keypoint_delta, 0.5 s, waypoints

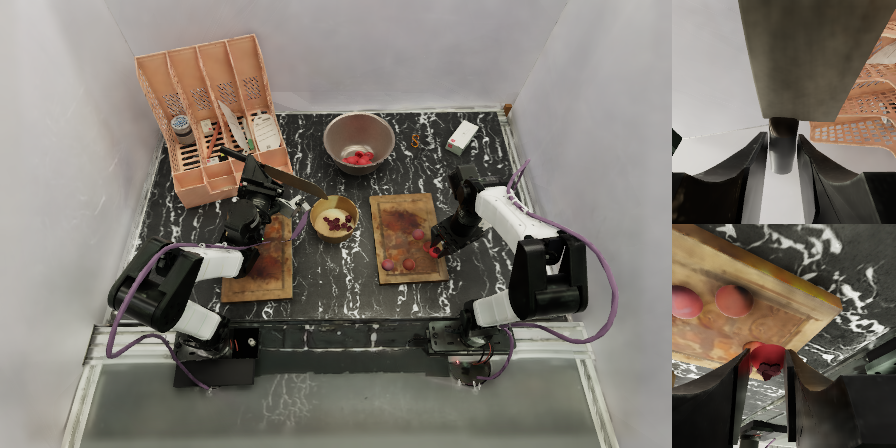R 260 892 419, -1 100 2, 51 2 -86, 27. L -206 744 573, 12 -4 99, -31 95 8, 22. Camera 971, -1 88 48, 100 1 0

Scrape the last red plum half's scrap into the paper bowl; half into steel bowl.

R442469543497501486484498490 L500500500507480498493521502
